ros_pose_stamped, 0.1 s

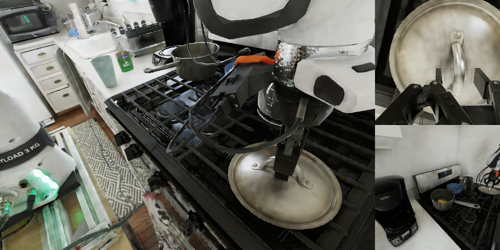R 380 -421 80, 0 0 -100, 94 35 0, 47. Camera 130 -511 367, 43 66 -62, 78 -62 -13
pose: {position: {x: 0.3803, y: -0.4208, z: 0.0797}, orientation: {x: -0.571, y: -0.821, z: 0.002, w: 0.000}}
gripper: {position: 0.0469}

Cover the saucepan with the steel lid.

pose: {position: {x: 0.3794, y: -0.4194, z: 0.0814}, orientation: {x: -0.571, y: -0.821, z: 0.002, w: 0.000}}
gripper: {position: 0.0463}
